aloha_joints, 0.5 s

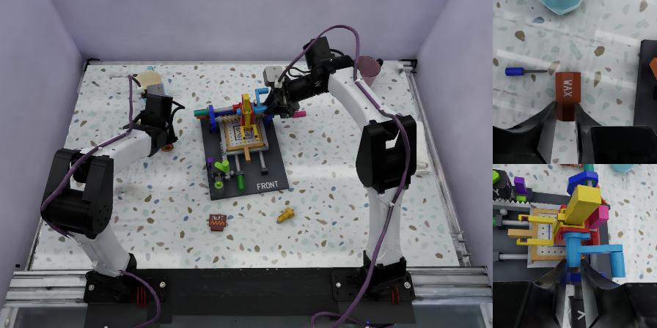R joints 16 124 111 -52 -58 -77, 442 -46 154, -2 88 -48, 96 14 22, 19. L joints -14 99 58 -7 -20 -21, 418 249 58, 68 18 -71, 25 -97 0, 21. Camera -168 10 949, 48 0 -88, -1 -100 0
[-0.249, 1.731, 1.012, -0.130, -0.343, -0.366, 0.24, 0.271, 2.172, 1.938, -0.906, -1.017, -1.338, 0.22]

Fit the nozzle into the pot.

[-0.230, 1.819, 1.006, -0.015, -0.320, -0.344, 0.72, 0.252, 2.153, 1.947, -1.001, -1.021, -1.378, 0.60]
